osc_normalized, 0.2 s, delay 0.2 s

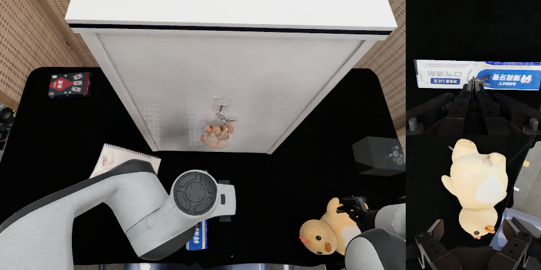R 381 -381 160, 1 0 -100, -92 -38 -1, 85. L 416 11 92, 4 2 -100, -100 -8 -4, 2. Camera 351 -9 800, 37 2 -93, 8 -100 1

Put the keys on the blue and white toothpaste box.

[0.000, 0.000, 0.000, 0.000, 0.000, 0.000, -0.99, 0.004, 0.000, -0.003, -0.006, 0.002, 0.000, 0.99]
